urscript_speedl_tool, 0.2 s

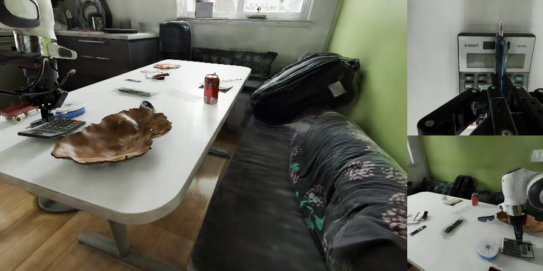R -456 271 535, -5 97 -24, -99 -1 16, 10. Camera 327, 2 51 86, 100 -4 0

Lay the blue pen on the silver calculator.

speedl(in_tool([-0.008, -0.001, 0.029, 0.00, 0.00, 0.00]), a=5)
rq_move(255)
